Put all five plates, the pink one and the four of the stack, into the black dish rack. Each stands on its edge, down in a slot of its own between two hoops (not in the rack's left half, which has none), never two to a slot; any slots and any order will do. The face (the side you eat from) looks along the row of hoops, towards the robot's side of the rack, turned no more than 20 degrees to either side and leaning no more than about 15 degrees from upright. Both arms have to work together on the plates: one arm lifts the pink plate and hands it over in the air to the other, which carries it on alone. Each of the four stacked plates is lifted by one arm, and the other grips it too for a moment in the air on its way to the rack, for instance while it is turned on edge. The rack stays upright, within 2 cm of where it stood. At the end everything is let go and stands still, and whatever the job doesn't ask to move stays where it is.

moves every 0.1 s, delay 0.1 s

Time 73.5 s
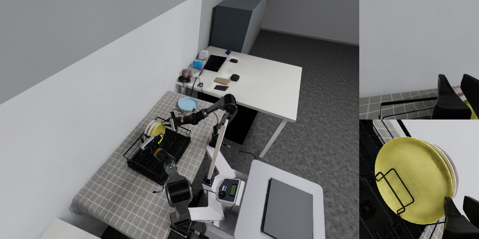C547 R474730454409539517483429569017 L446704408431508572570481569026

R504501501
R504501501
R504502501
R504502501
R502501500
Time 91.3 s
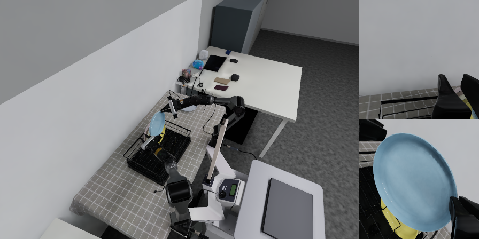C547 R473694447409542501474442577002 L447704408431509571569481570026

R514511515500508506498 L501500500
R508508511501506504498
R503507508503504503498
R501507506503503502498
R500506505504502501498
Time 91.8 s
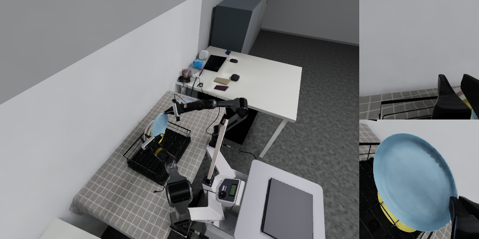C547 R477701451408539508483442580002 L447704408431509571569481570026

R500506503504501501498
R499503502503501501498
R498504502503500501498
R498505502503500500498
R497508502504500500498
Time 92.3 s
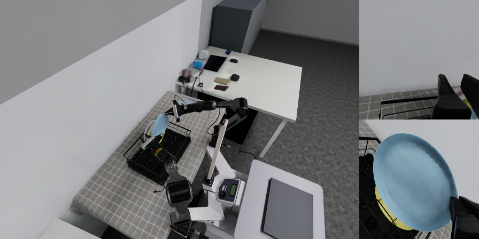C547 R477703452408538511484440578002 L447704408431509571569481570026

R497507501
R498504501
R498502501
R498501502
R498501501
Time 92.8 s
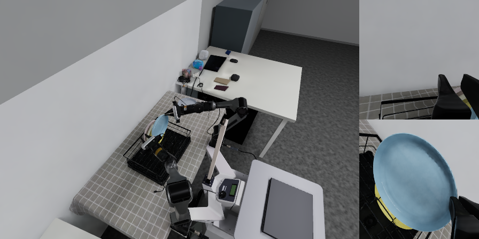C547 R477705452408538511484438577002 L447704408431509571569481570026

R498501501
R499501501
hold
hold
hold
